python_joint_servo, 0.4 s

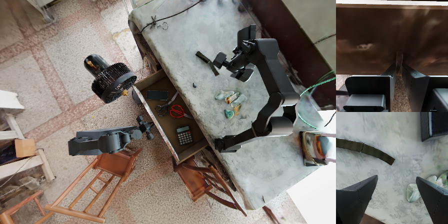R joints 2 112 96 -66 5 33, 404 -398 353, 14 -8 -99, -51 -86 0, 69. L joints -80 155 37 83 -17 -12, 118 27 90, 43 -72 -54, -85 -52 1, 7. Camera 133 -78 937, 8 -1 -100, 1 -100 1
right.servo_j([0.040, 1.962, 1.670, -1.144, 0.080, 0.573])
right.gripper.move(0.069)
left.servo_j([-1.393, 2.699, 0.644, 1.451, -0.305, -0.217])
left.gripper.move(0.007)

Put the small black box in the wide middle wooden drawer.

right.servo_j([-0.205, 2.205, 2.047, -1.207, 0.042, 0.207])
right.gripper.move(0.070)
left.servo_j([-1.390, 2.699, 0.641, 1.445, -0.302, -0.216])
left.gripper.move(0.000)
